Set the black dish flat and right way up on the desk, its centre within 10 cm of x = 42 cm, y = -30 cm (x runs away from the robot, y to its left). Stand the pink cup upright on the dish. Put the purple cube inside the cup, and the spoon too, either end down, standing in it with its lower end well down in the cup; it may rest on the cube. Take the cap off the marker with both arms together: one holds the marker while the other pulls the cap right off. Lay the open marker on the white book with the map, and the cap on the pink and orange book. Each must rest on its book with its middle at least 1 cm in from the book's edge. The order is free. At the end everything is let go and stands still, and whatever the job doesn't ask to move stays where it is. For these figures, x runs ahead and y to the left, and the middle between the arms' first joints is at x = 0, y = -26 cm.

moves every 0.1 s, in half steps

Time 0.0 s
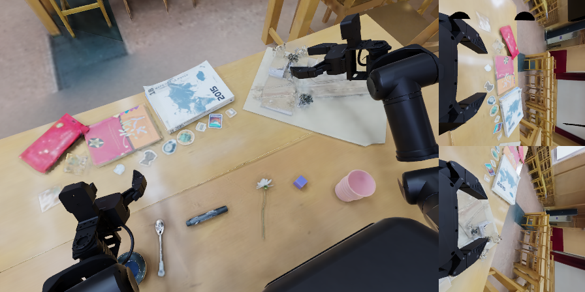C565 R563652403435556551563501578108e621629287 L428658301475559577594498533108e475653188

R506500487500496500492 L502502492500504500500
R515502474500494500492 L501502483500506500500
R529506456501490503493 L498504471497508501500
R536508442501486503500 L500504467497510501500
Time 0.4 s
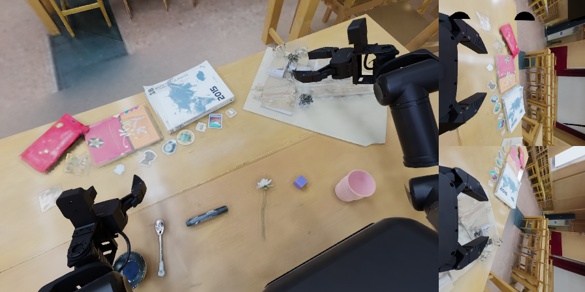C565 R566652397431555547557502582100e624629282 L429659298479559578596498528108e473652183

R543512436500486500500 L500506462497512501500
R541508435502486501500 L501508456497514501500
R540510437501486503500 L501508452496514503500e466476431
R543512436499486502500 L499508451495514502500e467472429
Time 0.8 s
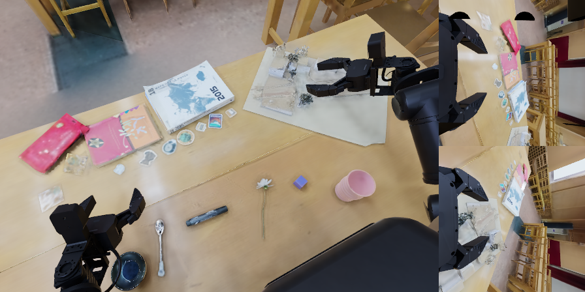C565 R573653384425553540548502588100e632629272 L431660290487560579599499517108e468648171

R541512435499486502500 L493508448495514502500
R540510437501486503500 L498508453497516501500
R539510436501488503500 L501510452497516501500
R540510435499488502500 L499512451495514502500
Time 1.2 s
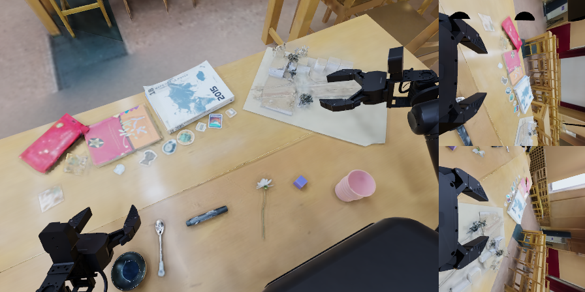C565 R580654371420551532538502592100e636629263 L431661280496562579600500505108e465643159

R540508435499486502500 L499512451495514502500
R540508437501486503500 L501510452496514500500
R542510438501486503500 L499512451496514500500
R541512435499486502500 L499510451496514500500
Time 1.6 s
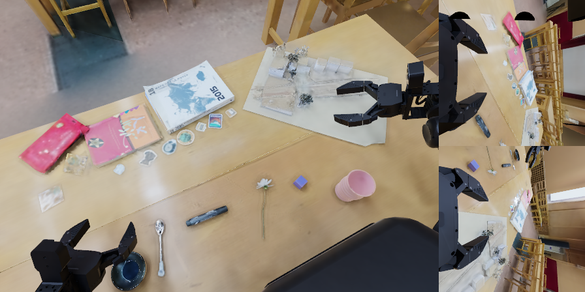C565 R587655358416549523527502596100e639628255 L432662271504563577600501494108e464636150

R540510437499488502500 L499512451496514500500
R540510437499488502500 L501510452495514502500
R540510437498486504500 L501510452495516502500
R540508437500486504500 L501510452496516500500
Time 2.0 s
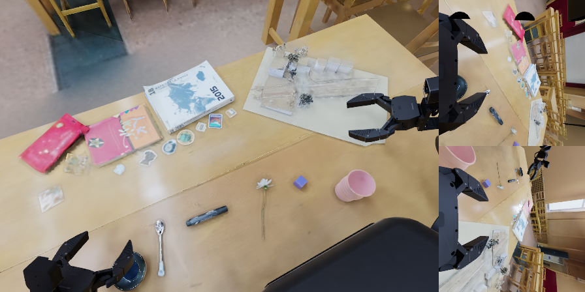C565 R595656345413547513516502599100e641627248 L433663262513565575598501482108e464630142

R540508439501488503500e526472468 L497512450496514500500
R540510437501488503500e532464469 L497510450496514503500
R542514434498486499500 L496510452496514503500
R541512435497486501500 L499512451496514500500
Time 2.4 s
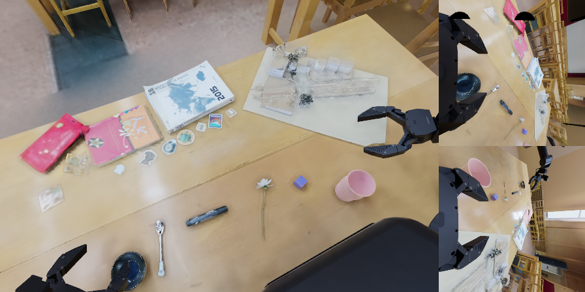C565 R602657332411545504506502600100e646622243 L434664253521566572596501471108e465624137

R540506439499486502500 L498510453496514500500
R540508439501486503500e527464480 L498510453495514502500
R539508436501486503500e531456481 L498510453495514502500
R541516431498486499500 L501510452496514500500
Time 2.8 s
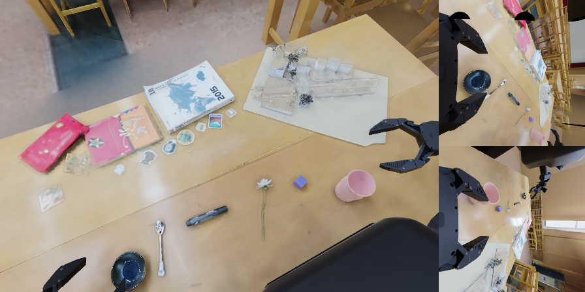C565 R609658320410543495495500600100e649616240 L434666244529568567592501460108e465620133

R538512434497486501500 L498510453497514501500
R538508438498486504500e531450495 L498510453496514503500
R525508461497492501500e531446504 L498508471497508501500
R520514461496492498500 L501512485497506501500
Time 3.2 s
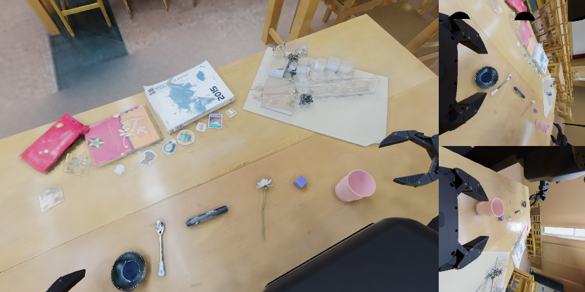C565 R615658310410541488487500599100e654609239 L435667237533569564588501453108e466617131

R519510456498490499500 L504514491497508501500
R520508458498492499500e521458508 L509516491496508498500
R514506471498494499500e521460512 L505512494
R499512479496494498500 L505512498498504499500
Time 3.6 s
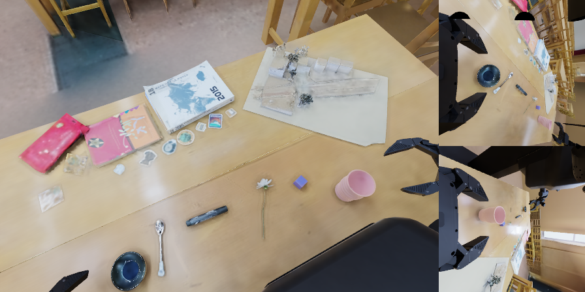C565 R618659304410541484482499598100e657603239 L435669236536570561586500449108e464617131

R487514485 L508512502
R484512488499496502500 L507512503500504500500
R486510487e512472517 L505510504
R487508490e516462523 L503510504
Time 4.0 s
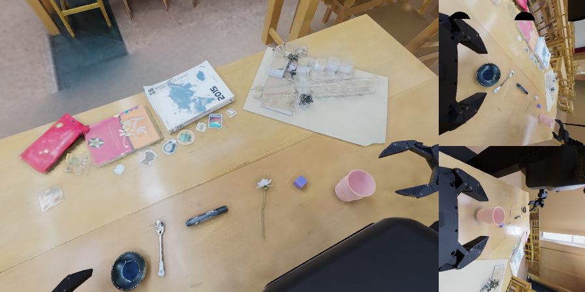C565 R615661303410540483481498598100e657601241 L437671236537570561585500447108e463617132

R492512483496494498500 L505508503499502502500
R492512485 L505508503499504502500
R491508491 L505506504
R493504497e505486509 L502506501
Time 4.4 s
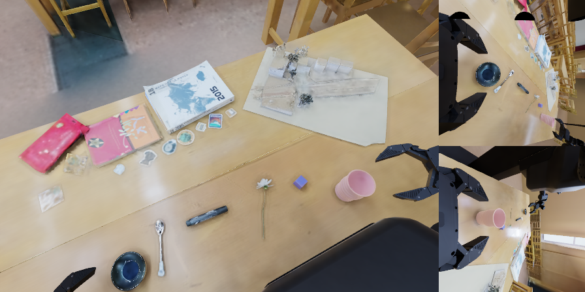C565 R613662301410540481479499598100e658599243 L438673237538571560584501446108e463617132

R496500498e507486510
R501502494
R500502496
hold
